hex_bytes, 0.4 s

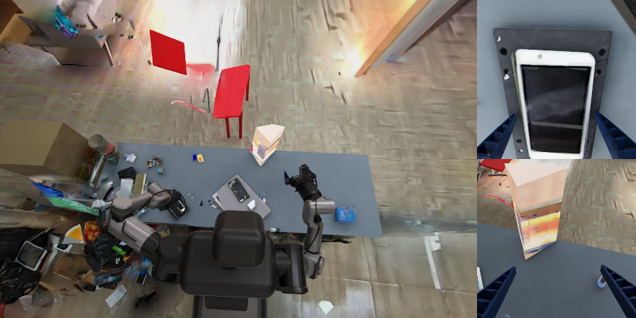R 303 1107 387, -17 56 81, 98 -1 21, 101. L -421 1365 259, 0 100 0, -74 0 -67, 92. Camera 1395, 0 92 38, 100 0 0

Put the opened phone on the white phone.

80080080080080080000082C7DF76D7F9805800131
